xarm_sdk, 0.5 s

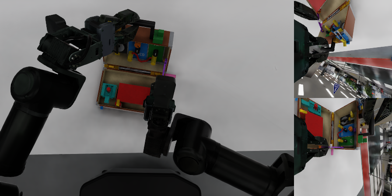R 487 -57 52, 68 -10 -72, -14 -99 0, 4. L 629 22 190, 56 -61 -56, 65 -10 76, 18. Camera 303 -1 843, 17 -1 -98, 2 -100 2
right.set_servo_cartesian([486.8, -57.3, 52.1, -179.8, -43.6, -8.3])
right.set_gripper_position(35)
left.set_servo_cartesian([628.9, 21.7, 189.9, 126.5, 20.0, 56.5])
left.set_gripper_position(164)

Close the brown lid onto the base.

right.set_servo_cartesian([482.0, -56.7, 53.1, -180.2, -51.2, -8.0])
right.set_gripper_position(0)
left.set_servo_cartesian([617.7, 23.9, 196.1, 126.7, 20.2, 56.7])
left.set_gripper_position(49)
